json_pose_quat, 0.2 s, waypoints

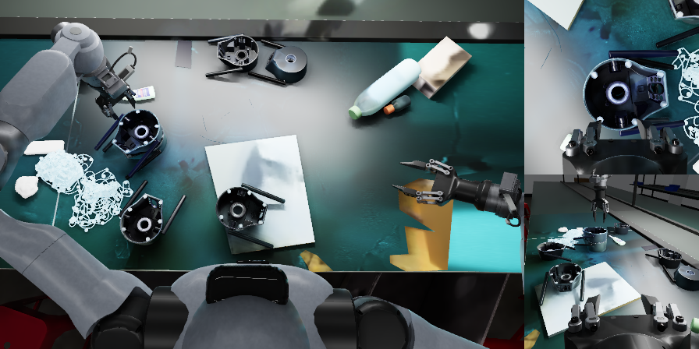R 335 -350 274, 39 82 -42, 92 -39 8, 60. L 552 370 166, 0 -1 -100, -73 68 0, 53. Camera 43 -13 1156, 31 0 -95, 1 -100 1
{"right": {"position": [0.335, -0.350, 0.274], "rotation": [0.270, -0.691, -0.481, -0.467], "gripper": 0.060}, "left": {"position": [0.552, 0.370, 0.166], "rotation": [0.003, 0.398, -0.917, 0.001], "gripper": 0.053}}

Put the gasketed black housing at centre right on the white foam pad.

{"left": {"position": [0.546, 0.365, 0.158], "rotation": [0.003, 0.400, -0.917, 0.000], "gripper": 0.052}}
